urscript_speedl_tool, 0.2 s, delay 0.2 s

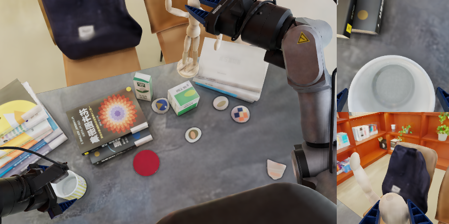R 62 506 498, -77 25 59, 62 2 79, 29. L -309 825 108, 41 87 28, 57 0 -82, 101. Camera 902, 0 92 39, 100 0 0

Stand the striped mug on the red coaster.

speedl(in_tool([0.005, 0.186, -0.152, -0.20, -0.06, 0.03]), a=5) # right
rq_move(218) # right
speedl(in_tool([-0.001, 0.000, 0.002, 0.02, 0.01, 0.01]), a=5) # left
rq_move(92) # left
